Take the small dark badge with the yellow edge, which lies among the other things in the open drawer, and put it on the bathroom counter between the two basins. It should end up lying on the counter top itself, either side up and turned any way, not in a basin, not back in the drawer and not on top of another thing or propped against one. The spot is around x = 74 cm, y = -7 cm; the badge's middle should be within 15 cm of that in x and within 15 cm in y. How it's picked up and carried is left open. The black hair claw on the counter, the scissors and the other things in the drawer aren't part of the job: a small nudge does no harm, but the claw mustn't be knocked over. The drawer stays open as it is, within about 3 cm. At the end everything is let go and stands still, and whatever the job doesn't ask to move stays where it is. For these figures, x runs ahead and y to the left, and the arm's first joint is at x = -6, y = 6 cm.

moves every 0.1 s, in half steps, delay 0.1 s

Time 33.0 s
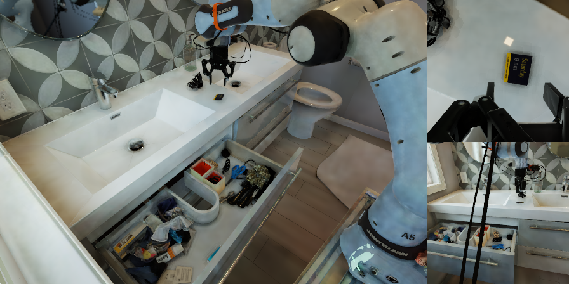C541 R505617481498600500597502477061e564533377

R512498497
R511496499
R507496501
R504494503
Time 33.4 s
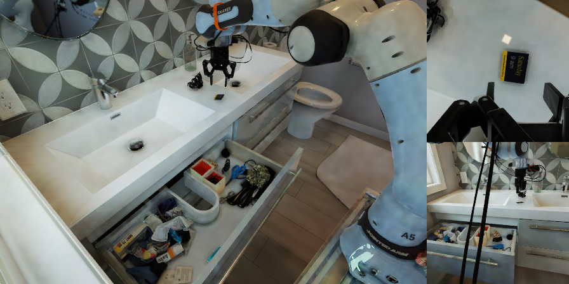C541 R506617480499600499597501476061e564533377

R501494502
R499496503
hold
hold
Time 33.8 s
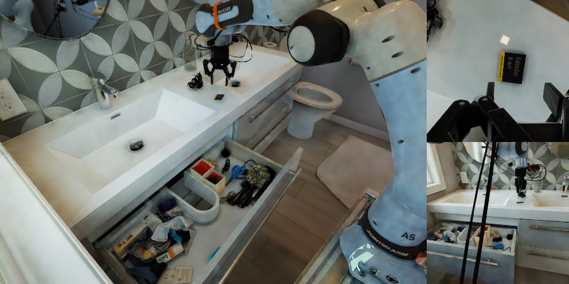C541 R506616481500600499597500476061e564533377

hold
hold
hold
hold
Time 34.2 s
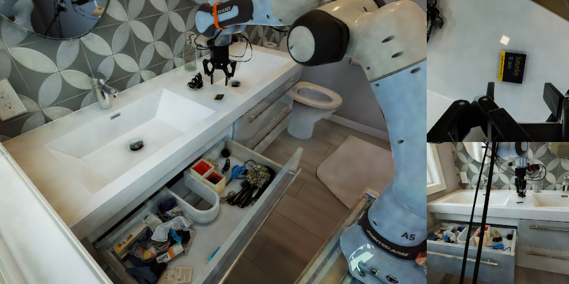C541 R506616481500600499597500476061e564533377

hold
hold
hold
hold
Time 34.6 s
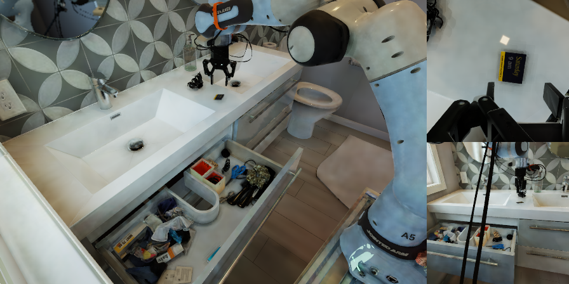C541 R506616480500600499597499476061e564533377

hold
hold
hold
hold
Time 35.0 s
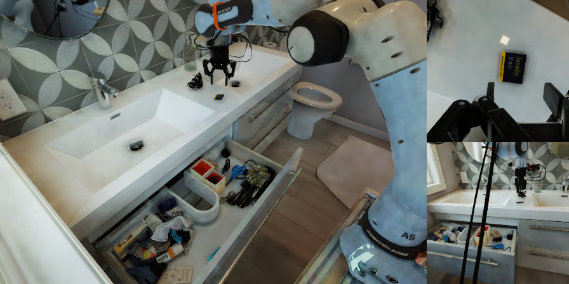C541 R506616481500600499597499476061e564533377

done
